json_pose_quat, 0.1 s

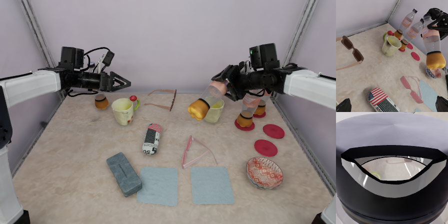R 464 -182 243, 63 57 -52, -14 -58 -80, 61. L 467 170 245, 30 -90 -31, -75 -43 51, 94. Camera -170 3 654, 76 0 -65, 0 -100 0
{"right": {"position": [0.464, -0.182, 0.243], "rotation": [0.407, -0.845, 0.214, -0.272], "gripper": 0.061}, "left": {"position": [0.467, 0.170, 0.245], "rotation": [0.463, 0.764, -0.271, 0.360], "gripper": 0.094}}

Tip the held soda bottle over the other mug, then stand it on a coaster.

{"right": {"position": [0.441, -0.254, 0.272], "rotation": [0.280, -0.851, 0.123, -0.427], "gripper": 0.033}, "left": {"position": [0.506, 0.240, 0.215], "rotation": [0.378, 0.730, -0.283, 0.494], "gripper": 0.095}}
